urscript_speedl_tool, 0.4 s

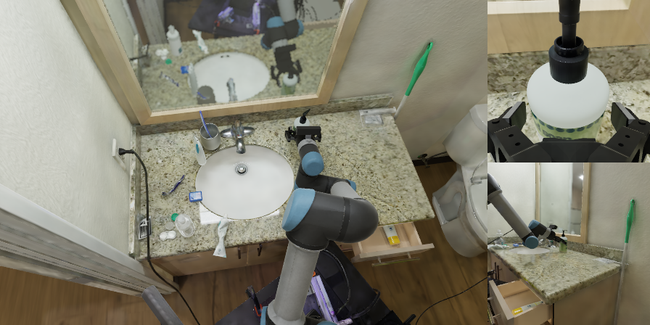R 248 1135 739, 0 50 87, 100 0 0, 85. Camera 1213, 0 89 45, 100 0 0

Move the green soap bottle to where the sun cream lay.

speedl(in_tool([-0.002, -0.001, -0.001, 0.00, 0.00, 0.00]), a=5)
rq_move(12)
